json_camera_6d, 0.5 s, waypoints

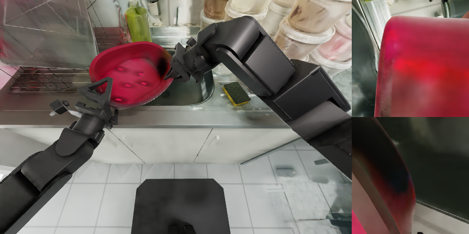R -24 -124 419, -71 28 65, 70 44 57, 7. L -183 -70 379, 26 -84 47, 23 -42 -88, 99. Base. Camera 398, 0 -49 -87
{"right": {"position": [-0.024, -0.124, 0.419], "rotation": [0.125, -0.855, 0.504, 0.697, 0.437, 0.568], "gripper": 0.007}, "left": {"position": [-0.183, -0.070, 0.379], "rotation": [-0.938, -0.337, -0.082, 0.227, -0.417, -0.880], "gripper": 0.099}, "base": [0.000, 0.000, 0.000]}

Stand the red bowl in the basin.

{"right": {"position": [-0.020, -0.131, 0.429], "rotation": [0.160, -0.848, 0.505, 0.709, 0.455, 0.539], "gripper": 0.000}, "left": {"position": [-0.199, -0.044, 0.354], "rotation": [-0.934, -0.340, -0.105, 0.246, -0.403, -0.881], "gripper": 0.100}, "base": [0.000, 0.000, 0.000]}
